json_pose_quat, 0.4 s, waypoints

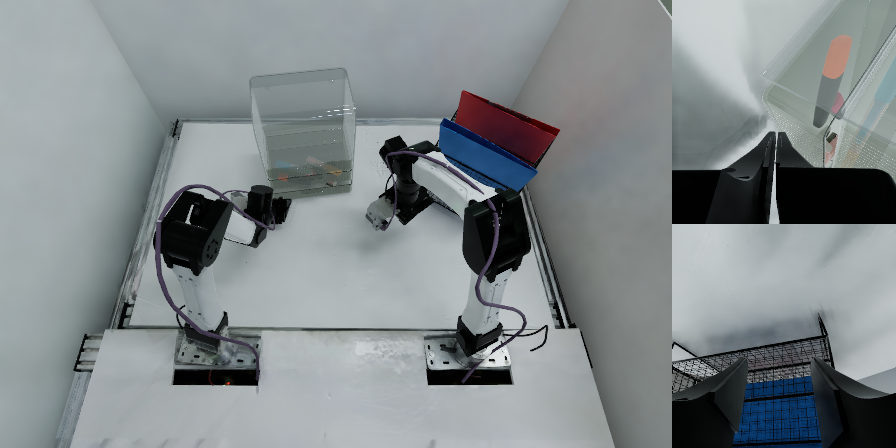R 369 -194 114, 10 -10 -99, 78 62 2, 50. L 425 170 22, 79 -8 -61, 60 -8 79, 0. Camera -166 17 965, 48 0 -88, 0 -100 0
{"right": {"position": [0.369, -0.194, 0.114], "rotation": [0.069, 0.434, 0.898, -0.024], "gripper": 0.050}, "left": {"position": [0.425, 0.170, 0.022], "rotation": [0.324, 0.672, 0.594, 0.300], "gripper": 0.000}}

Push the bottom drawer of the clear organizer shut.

{"left": {"position": [0.436, 0.170, 0.034], "rotation": [0.349, 0.660, 0.589, 0.308]}}
